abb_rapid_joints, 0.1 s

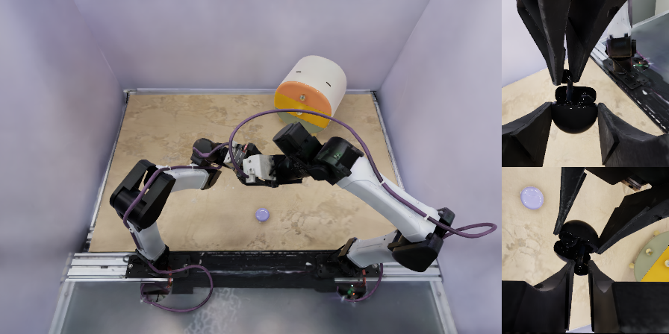R joints 52 78 89 -68 -3 -48, 206 -72 261, 28 45 -85, 93 10 36, 15. L joints -35 102 49 80 79 -11, 216 -48 231, -41 -91 10, -89 38 -25, 49. Camera -156 15 951, 49 -1 -87, 0 -100 1
T_ROB_R: MoveAbsJ [52.0,78.3,89.5,-68.5,-3.0,-48.5], vmax, fine, tool0;
T_ROB_R: g_MoveTo 15.1;
T_ROB_L: MoveAbsJ [-34.7,102.1,49.3,80.1,78.6,-11.3], vmax, fine, tool0;
T_ROB_L: g_MoveTo 49.3;

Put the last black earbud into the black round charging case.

T_ROB_R: MoveAbsJ [52.0,79.3,89.4,-67.9,-2.7,-48.1], vmax, fine, tool0;
T_ROB_R: g_MoveTo 9.1;
T_ROB_L: g_MoveTo 5.7;
